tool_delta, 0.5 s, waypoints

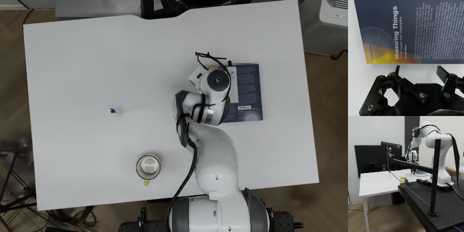R 140 1216 147, 0 100 0, 6 0 -100, 84. Camera 1237, 1 100 4, 100 -1 0

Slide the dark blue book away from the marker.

R553509498500500500499
